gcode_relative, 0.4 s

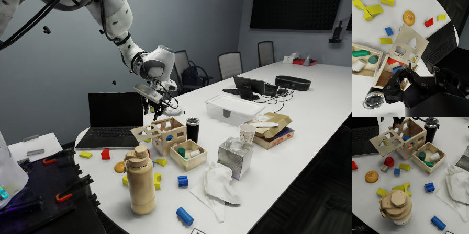R 597 113 196, -13 27 -95, -30 90 30, 56. Camera 124 -655 630, 57 69 -44, 76 -64 -1

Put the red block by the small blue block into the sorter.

G91 G1 X-98.6 Y37.4 Z-28.6 A-8.6 B-2.0 C-28.2 S56.0
